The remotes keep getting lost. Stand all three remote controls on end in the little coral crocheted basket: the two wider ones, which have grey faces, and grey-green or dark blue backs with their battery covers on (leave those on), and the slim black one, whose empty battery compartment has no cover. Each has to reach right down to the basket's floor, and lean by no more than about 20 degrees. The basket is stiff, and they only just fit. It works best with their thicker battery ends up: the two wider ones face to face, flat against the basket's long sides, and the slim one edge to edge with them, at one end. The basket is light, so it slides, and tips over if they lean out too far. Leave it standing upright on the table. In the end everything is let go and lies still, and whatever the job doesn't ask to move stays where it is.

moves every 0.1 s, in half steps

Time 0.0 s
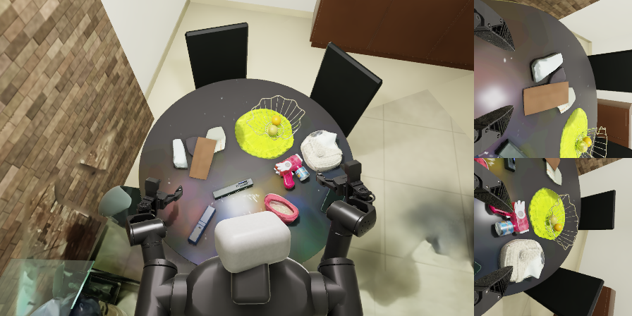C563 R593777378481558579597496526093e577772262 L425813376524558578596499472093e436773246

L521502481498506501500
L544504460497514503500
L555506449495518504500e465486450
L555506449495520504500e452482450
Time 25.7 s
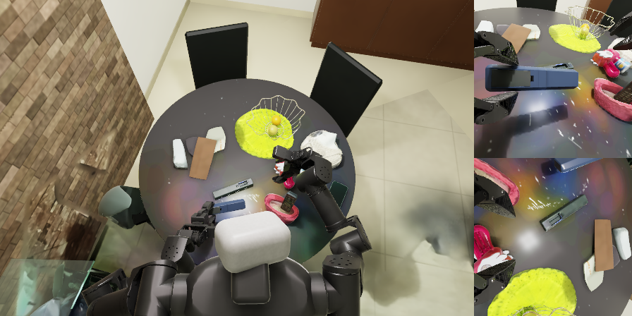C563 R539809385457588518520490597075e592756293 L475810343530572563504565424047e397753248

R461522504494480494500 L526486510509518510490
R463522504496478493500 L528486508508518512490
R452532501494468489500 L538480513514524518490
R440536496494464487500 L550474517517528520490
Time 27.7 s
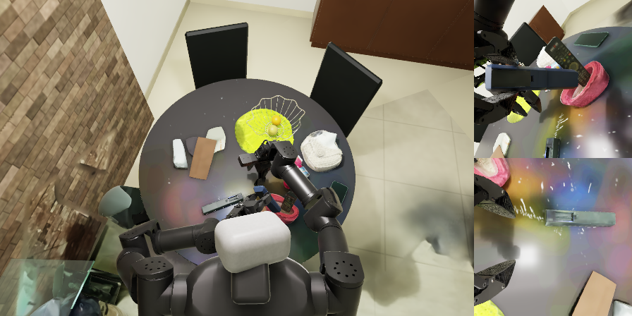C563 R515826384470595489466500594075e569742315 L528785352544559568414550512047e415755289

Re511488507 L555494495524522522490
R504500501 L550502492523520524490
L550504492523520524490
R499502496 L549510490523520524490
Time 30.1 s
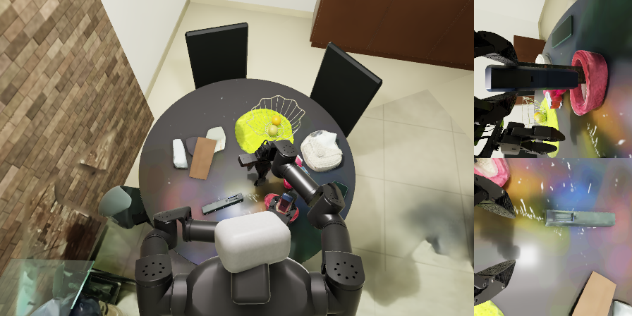C563 R515826383471595489465500594075e571740317 L551790347542550575413499549047e438754303

L507506508
L506510511
L502508508501500497490
L503508503
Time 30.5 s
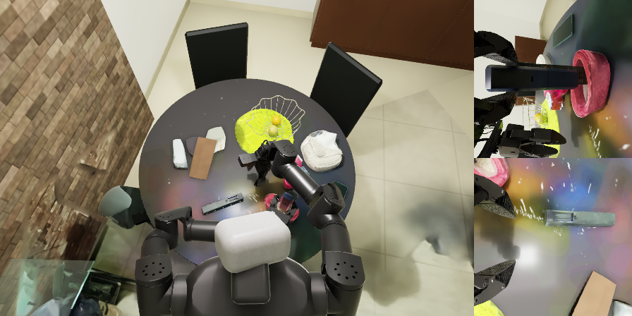C563 R515826383471595489465500594075e571740317 L553791348543549576413499550047e439754302

L499516498
L498520501
L500520500
L498518501
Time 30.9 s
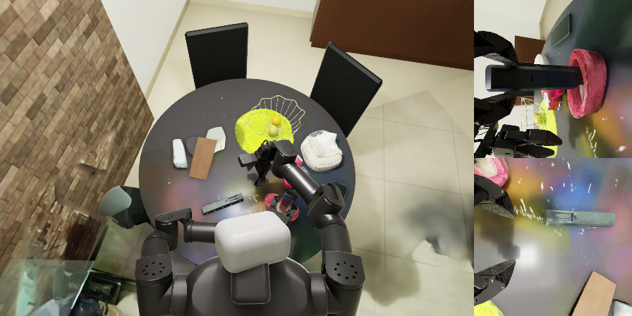C563 R515826383471595489465500594075e571740317 L553794348543549576413499550047e439755302

L499518498
L501518497
L501518497
L502516499498500501490
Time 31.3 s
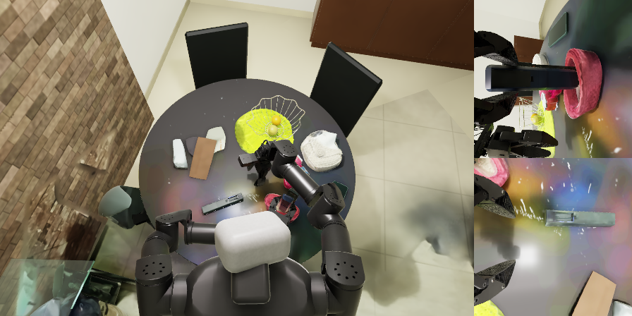C563 R515826383471595489465500594075e571740317 L553798348543549576413499550047e439756301

L500510500
L503510497
L506512494
L508514493
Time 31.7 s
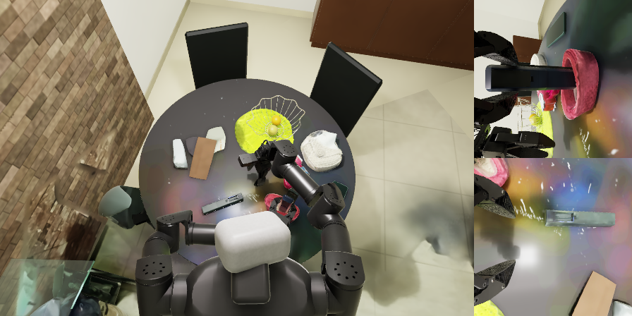C563 R515826383471595489465500594075e571740317 L553799348543550576413499550047e440757300

L511514494498500501490
L510516492
L508514493
L504516494
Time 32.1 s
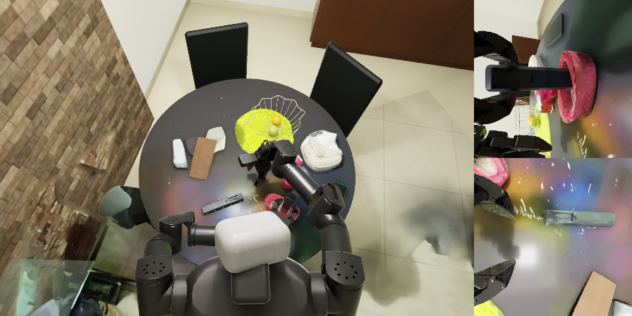C563 R515826383471595489465500594075e571740317 L555802347542550576413499550047e442758299

L503516497
L501518497
L499514498
L499508498
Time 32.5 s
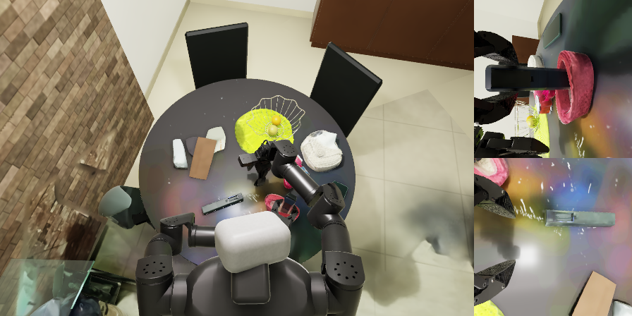C563 R515826383471595489465500594075e571740317 L555803347543550576413499550047e442758299

L500500500
hold
hold
hold
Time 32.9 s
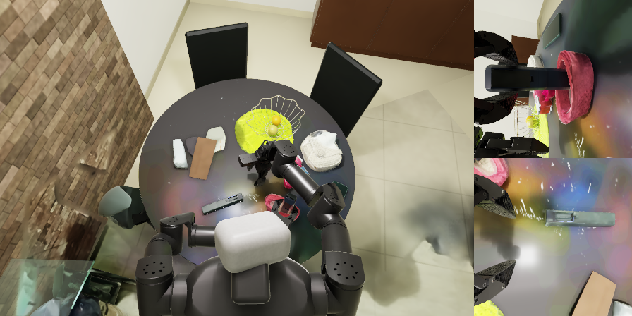C563 R515826383471595489465500594075e571740317 L555803347543550575413499550047e442758299

hold
L500502500502500499515
L500500500502500499515
L499502498500500500513
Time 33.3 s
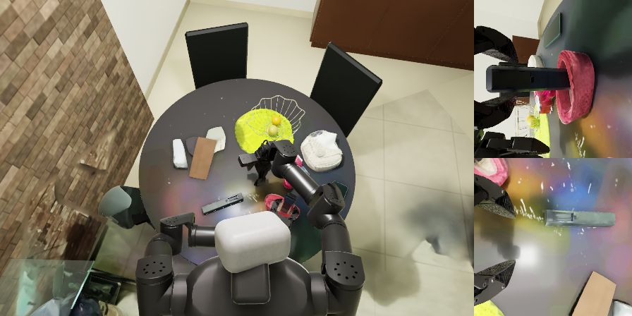C563 R515826383471595489465500594075e571740317 L555803348543550576413499550057e442758299

L499502498500500500506
hold
hold
hold
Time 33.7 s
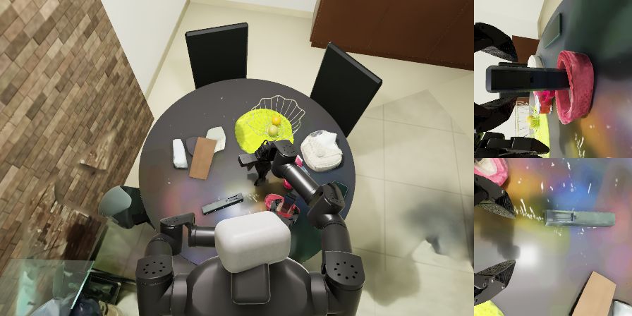C563 R515826383471595489465500594075e571740317 L555803347543550576413499550061e442758299

hold
L500482500
L500464500
L501440502
L499428503
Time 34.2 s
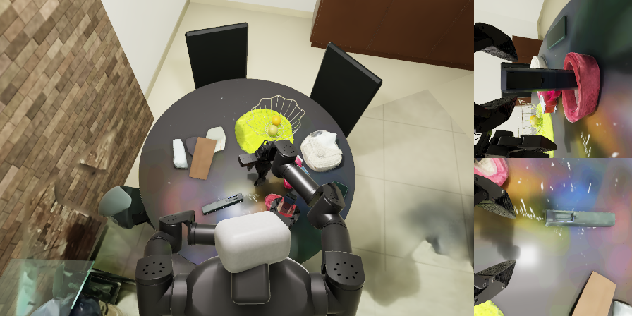C563 R515826383471595489465500594075e571740317 L555796346542550575413499550061e441756301

L475434506
L452446507
L458472507
L456486506
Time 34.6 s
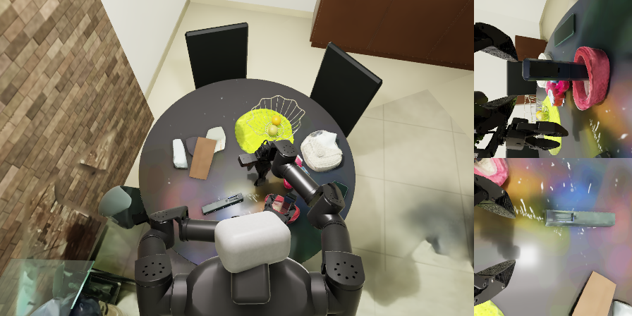C563 R515826383471595489465500594075e571740317 L548787347543550576413499550061e434753302

L439494505
L425496510
Re504490507 L427494507
Re504488507 L425494508
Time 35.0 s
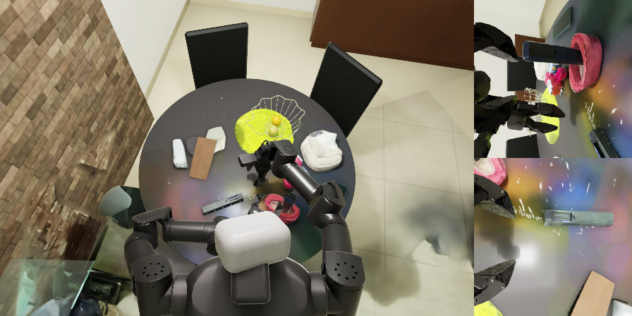C563 R515826383470595489466500594075e572739317 L534787348543550575413499550061e420750300

R505500503 L425494508
L425494510
L425494508
R497502497 L425494508
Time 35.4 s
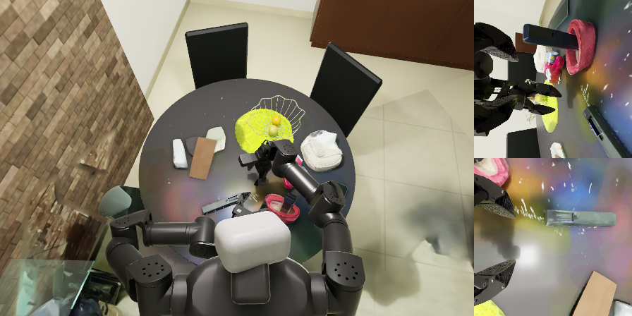C563 R516826384471595489465500594075e572739317 L519786349543550575413499550061e406744294

R489490487499500503500 L425494508
R482480476497498505500 L425496508
R479478469496496508500 L425496508
R473490456496498508500 L427496507
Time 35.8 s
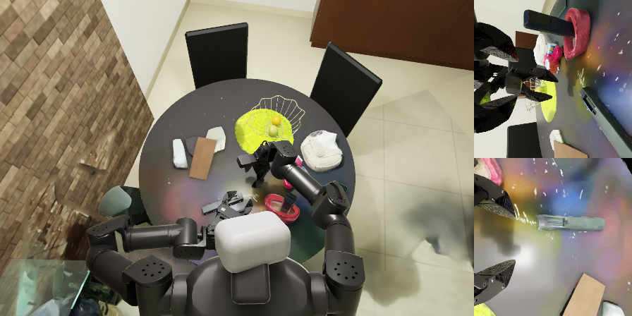C563 R512822379468594487464500593075e576740316 L505785350543550575413499550061e393736287

R468500447496500508500 L432496505
R466504446496500508500 L442498504
R474504458498500507500 L455498504
R484504470 L470498504
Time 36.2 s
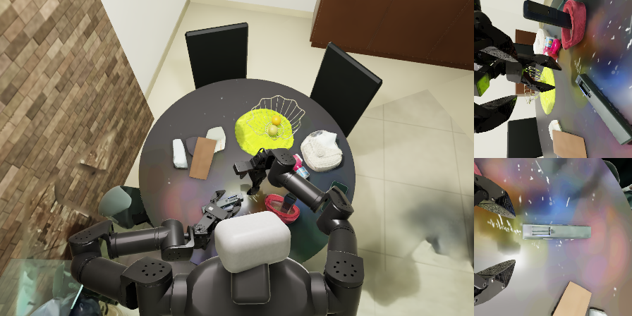C563 R506822370463592486464500593075e579744312 L494785351543550576413499550061e386729280

R490510476 L474496504
R490514482499500503500 L477498501
R493516484 L478498503
R493514485 L484498501
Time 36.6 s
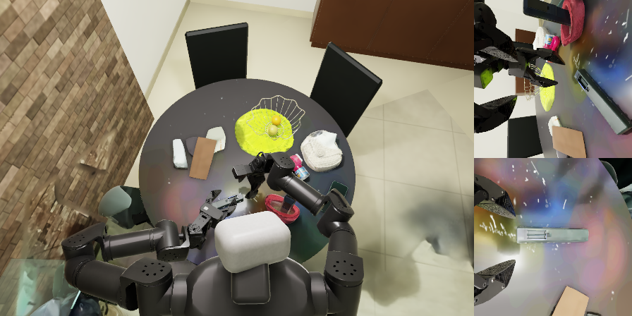C563 R504824367462591486464500593075e580746310 L490785351543550576413499550061e383726277

R494510487499500503500 L486496502
R494510487 L486498502
R494510487e504498501 L486498502
R496510489e503496501 L486498502
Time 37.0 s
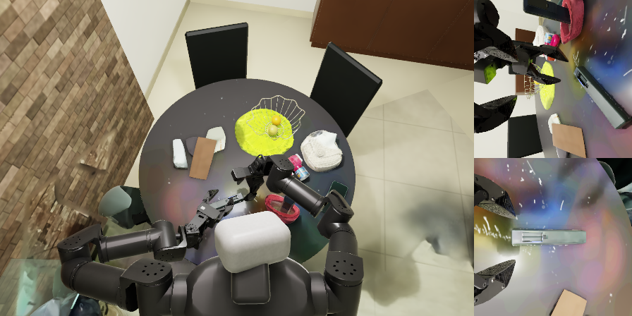C563 R502826365461591486464500593075e580746310 L487785351543550576413499550061e382725276

R500508494 L490498501
R499504498 L496498501
hold
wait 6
R492520496
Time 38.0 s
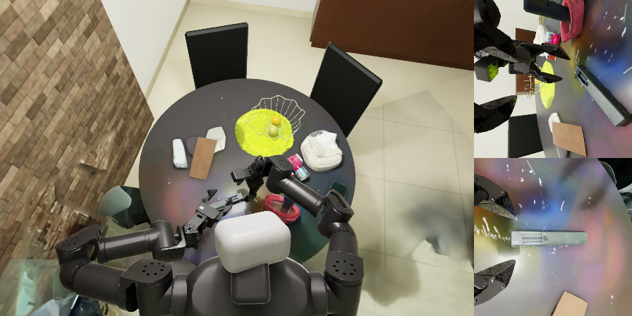C563 R502827365461591486465499594075e580746310 L487785351543549576413499550061e381724275

R487536494
R490530489
R496528493498500501491
R497528497498500501491
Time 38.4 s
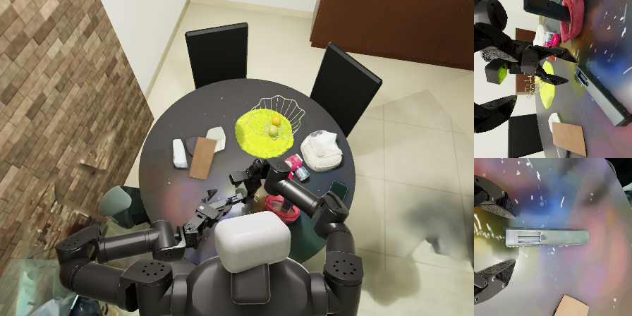C563 R500833364461591486465499593071e577747310 L487785351543549576413499550061e381724275

R500528494498500501493
R498522494
R498518494
R498516494499500498493
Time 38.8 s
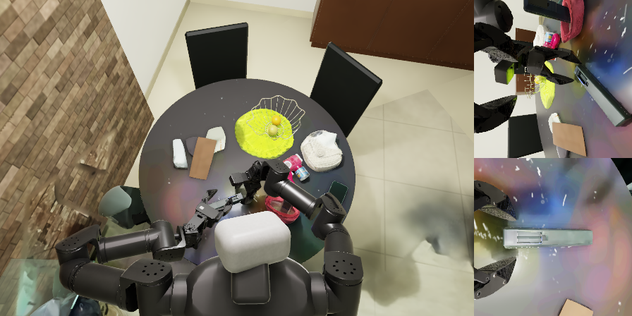C563 R500837364460591485465500594066e575748309 L487785351543549576413499550061e381724275

R499514496500500500493
R501514496500500500495
R501516496
R499512496
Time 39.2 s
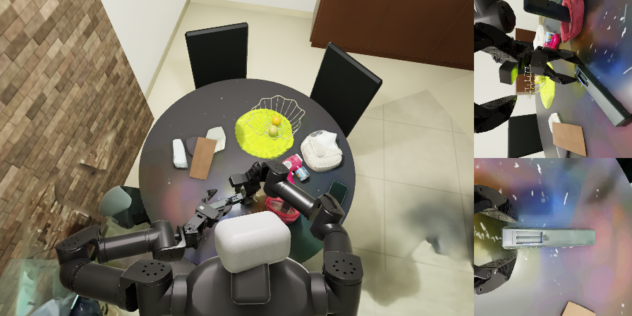C563 R499839364461591486465500594060e574749309 L487785351543549576413499550061e381724275

R501508496498500501460
R501504497500500500460
R499502498500500500460
R501502497500500500460
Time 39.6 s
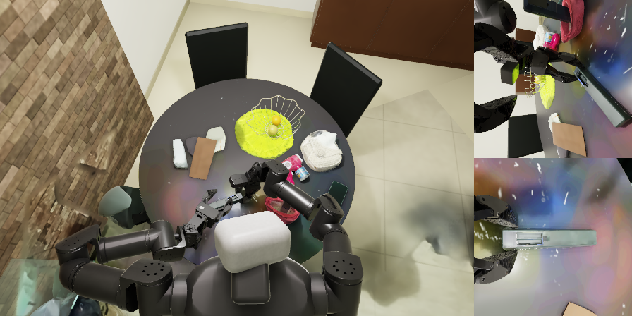C563 R499840364460591486465500594043e574749309 L487785351543549576413499550061e382724275

R501502497500500500460
R501502497500500500460
hold
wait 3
R504474501501498497490
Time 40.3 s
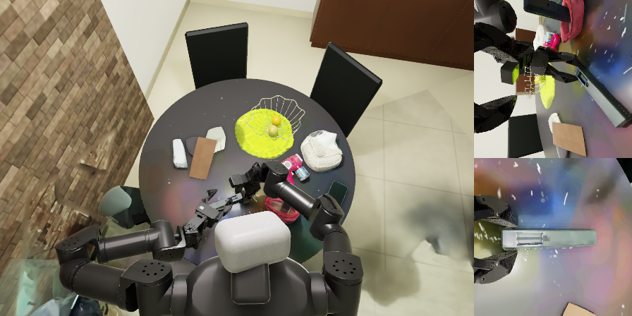C563 R500839363461591485465500594043e575749309 L487785351543549576413499550061e382724275

R509446503505496496490
R514414512520488496490
R525398517529484493490
R532402515530482490490
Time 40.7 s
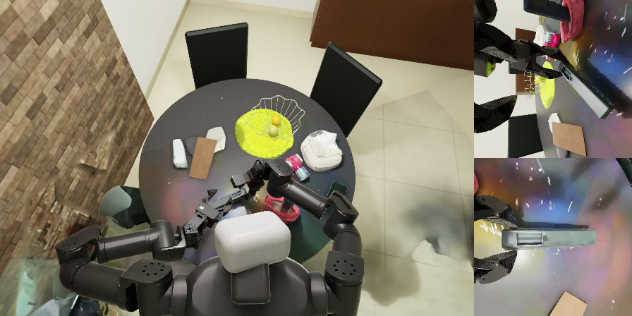C563 R505823365467594496458489590043e586745308 L487785351543549576413499550061e382724275

R532412513532482489490
R535424510534484489490
R534430508534484489490
R537434503531486486490
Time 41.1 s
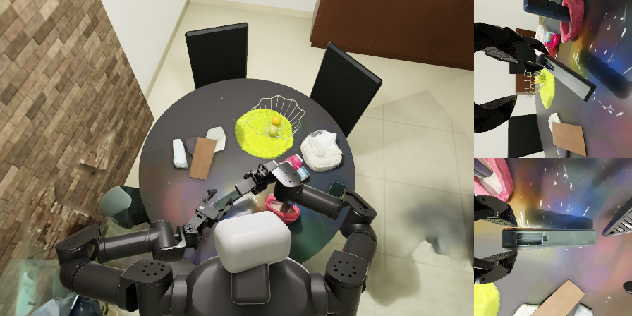C563 R513809368475596516447473580043e598740307 L487785351543549576413499550061e382724275

R535436499532488483490
R532440496532488483490e534486487
R533446491532490481490e527488487
R534452487529494480490
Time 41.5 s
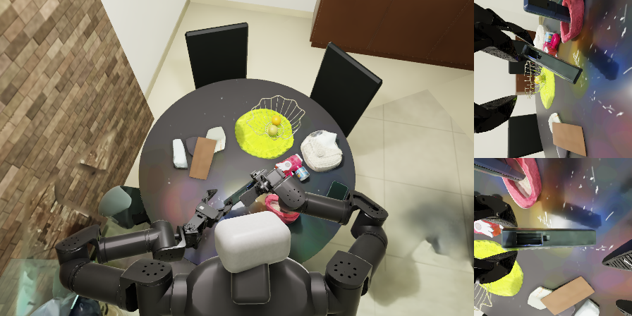C563 R522797367487592537438464569043e605736305 L487785351543549576413499550061e382724275

R530454482529494478490
R531456486529494478490
R530460484529494478490
R534460487529494478490
